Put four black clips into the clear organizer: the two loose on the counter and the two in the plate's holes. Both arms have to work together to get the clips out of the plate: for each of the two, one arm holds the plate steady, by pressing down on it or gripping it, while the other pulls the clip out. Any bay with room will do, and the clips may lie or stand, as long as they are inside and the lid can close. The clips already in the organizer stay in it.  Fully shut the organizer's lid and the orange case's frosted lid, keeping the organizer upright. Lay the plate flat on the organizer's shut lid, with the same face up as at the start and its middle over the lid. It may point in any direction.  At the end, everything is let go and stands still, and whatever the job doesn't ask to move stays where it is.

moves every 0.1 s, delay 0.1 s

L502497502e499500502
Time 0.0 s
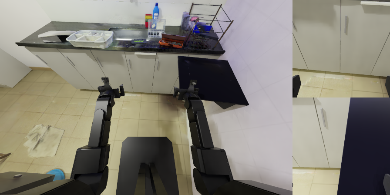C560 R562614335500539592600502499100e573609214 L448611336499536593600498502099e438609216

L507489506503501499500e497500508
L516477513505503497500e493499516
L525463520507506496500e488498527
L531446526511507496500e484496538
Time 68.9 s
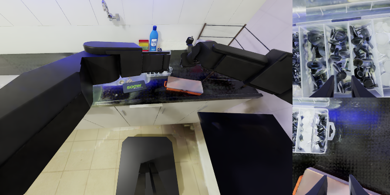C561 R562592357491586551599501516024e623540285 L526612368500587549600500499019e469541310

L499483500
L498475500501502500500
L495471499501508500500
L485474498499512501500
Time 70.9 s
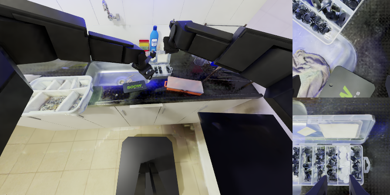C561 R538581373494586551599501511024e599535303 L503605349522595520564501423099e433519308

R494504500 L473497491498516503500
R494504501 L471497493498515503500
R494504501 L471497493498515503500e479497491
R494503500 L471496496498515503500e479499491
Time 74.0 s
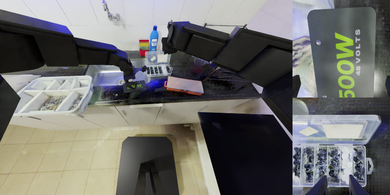C561 R537582374494586550599500511024e597535304 L485614338519598498517495402099e423523304

R499498534 L503511498500496500500
R500496532 L503509496
R502496532500503502500 L503509497500499500500
R502497535500502502500 L502508499
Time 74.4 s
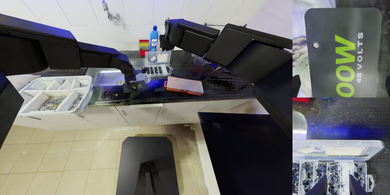C561 R535583385495586551599498512024e589534307 L485618338519598499521495402099e423526304

R503496533500504501500 L501508497
R502501532500504502500 L501509497e500510499
R501507533500502502500 L499510499e500511499
R505520523499504502500 L499509500
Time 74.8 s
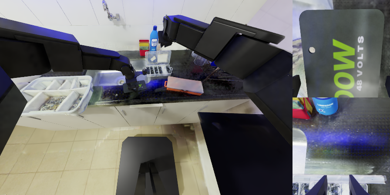C561 R534584397495586552599499512024e580533310 L486621337519598500521496402099e424528305

R506526512499504502500 L498506501
R507521494499502502500 L497506501
R507518481498502501500 L497506500
R502504471 L497505501500498501495
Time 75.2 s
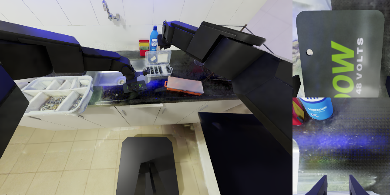C561 R535591400497585552600499508024e575535310 L487621337520598500521495402100e423529304

R505496466 L497505500499498501495
R505501462 L497505500499498501493
R504505462 L497505501500498501493
R503513461 L496505501500498501493
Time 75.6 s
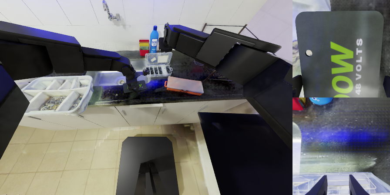C561 R536590389496585552600500507024e586538307 L487621337520598500521495402093e424529304

R503518461 L496505501500499501493
R504524464 L497504501500499501493
R505525468 L497503502500499501493
R506526474 L496501502500499501493
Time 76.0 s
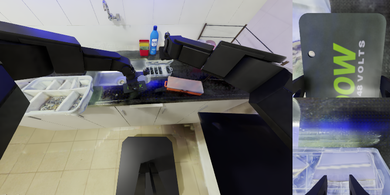C561 R536597376496586552600500508024e593544304 L487621337520598500521495402084e424530304

R507528477 L496500502500498501495
R508527483 L497492502500498501495
R508526488 L497485502500499500506
R509520493e506516492 L498477502
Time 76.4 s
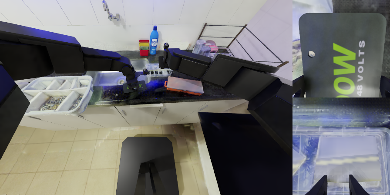C561 R536607370495586551600501509024e595551301 L487621337519598500522495403084e423529304

R509516495 L498470502
R508511496 L497471503
R508507498 L498476503
R508507497 L499485502
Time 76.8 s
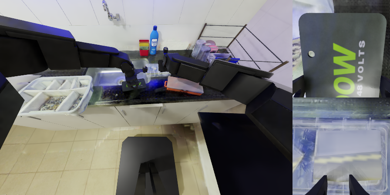C561 R536611368494585552599500510024e595554299 L487615337518598499522495403084e422526304

R508508497 L499489501
R509507497 L498489502
R508507497 L498489502
R508503499 L498489502
R507498501 L498489503
R509487503500500500500 L499492503
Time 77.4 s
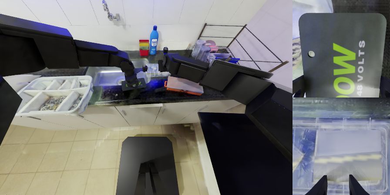C561 R536611368494585552599501510024e596554299 L486613337519598499522495403084e422525304

R512476505501499500500 L500496500
R522471497503495501536
R529469488506492502536
R529477482505492502523
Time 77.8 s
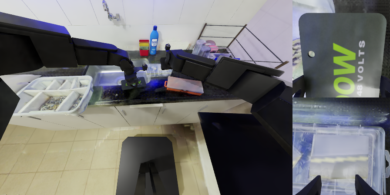C561 R540605368492585553599500515046e601551298 L486612337519598499522495403084e421524304

R526480479505491502505 L502498503500499500500
R521482476505489503500 L504496504501498500500
R526482473505489503500 L505495506501498500500
R524486479504494502500 L506496504
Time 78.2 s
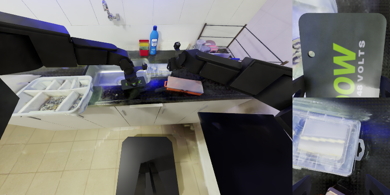C561 R550598361483580557596500529059e616547288 L486611338519598500524495403084e421523304

R523485479504494502500 L511492509501496500500
R519483476504490503500 L517488513502494501500
R526482473504490502500 L522485515503495500500
R527485480504494501500 L525483519503493500500
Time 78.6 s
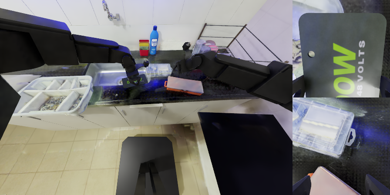C561 R558594353474577559592500540059e628544278 L490608341518598502530496405084e423522305

R517488484503496502500 L526482522502491500500
R505491489501496502500 L522486518502494500500
R502493493 L523491520503492500500
R502494496 L525496524503489500500
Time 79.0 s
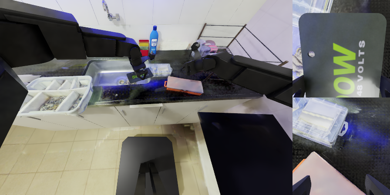C561 R564591349470575560589499545059e635540271 L498602347518598506541499409084e430520307

R502494497 L525498520502492500500
R502494497 L527501518501492500500
R502494497 L526505522502488500500
R502494497 L528505522502489500500
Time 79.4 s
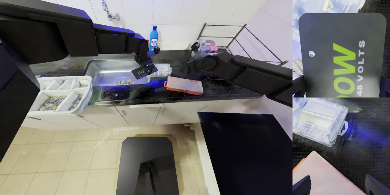C561 R564591349470575559589500546059e635540270 L506599356516598513553502415084e439520310

R501496498 L530508519501490500500
R501497499 L528511520500488500500
L525510518500489500500
L522509515501491500500
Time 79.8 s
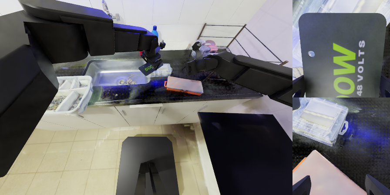C561 R564590348470575559589500546059e636540269 L517599365514597518565505424084e452522312

L517509513500493500500
L515510510499494500500
L513510508500494500500
L511509505500495500500
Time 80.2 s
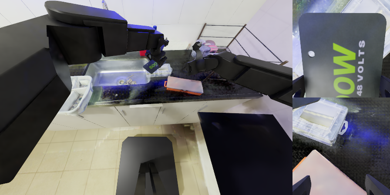C561 R565590348470575559589500546059e636540269 L522599370512597522571507430084e461523312

L510509502499497500500
L507509500
L507510500499498500500
L508510501499497500500
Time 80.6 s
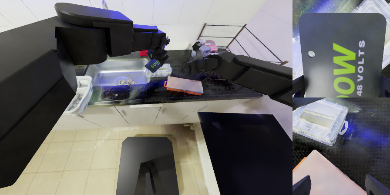C561 R564590348470575559589500546059e636540269 L525598373511597523574507433084e465524312

L511510501499497500500
L511510500499497500500
L506509499
L503510497
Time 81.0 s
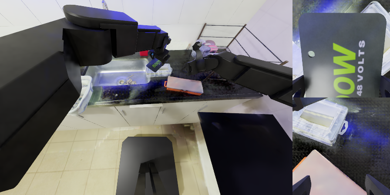C561 R565590348470575559589500546059e636540269 L527599374510596524576508436084e469525312

L502509496
L503509496
L503509496
L503509496
L503508496
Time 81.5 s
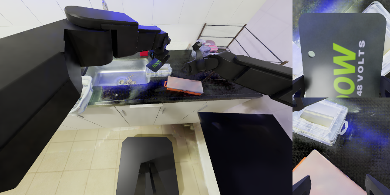C561 R565590348470575559589500546059e636540269 L527600374510597524577508436084e469525312

L503504497
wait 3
L500502500
L500505500
L500511500
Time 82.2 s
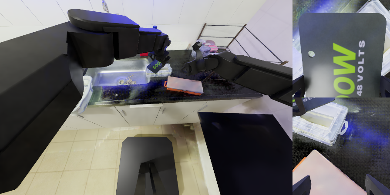C561 R565590348470575559589500546059e636540269 L528601373510597523577507436084e470527312

L499516499
L499518499
L499516500499501500500
L498512501
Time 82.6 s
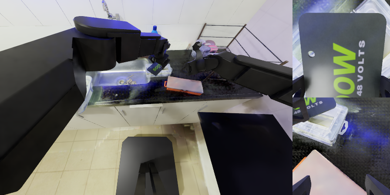C561 R565590348470575559589500546059e636540269 L528606373512597522577505436084e471530312

L497510502
L497507502
L498505501
L499503501
